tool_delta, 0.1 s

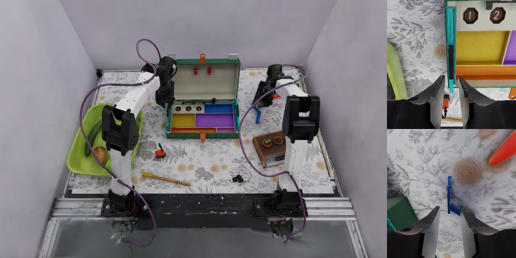R 289 932 703, -16 89 43, 92 29 -27, 27. L -140 829 627, -1 94 34, 100 1 -2, 20. Camera 972, -2 86 52, 100 3 0

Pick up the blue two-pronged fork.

R502499498500501500473 L500500500500500500501
